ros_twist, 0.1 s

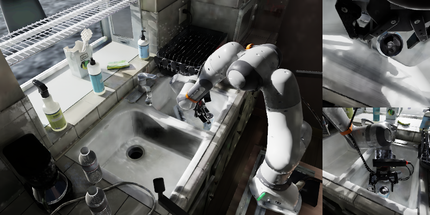R 394 -248 -85, -55 -27 -79, 48 -88 -3, 88. Camera 109 718 907, 39 -62 -68, -85 -53 -2

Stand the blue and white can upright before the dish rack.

twist: {linear: {x: -0.001, y: -0.001, z: -0.019}, angular: {x: 0.00, y: 0.06, z: 0.01}}
gripper: {position: 0.088}
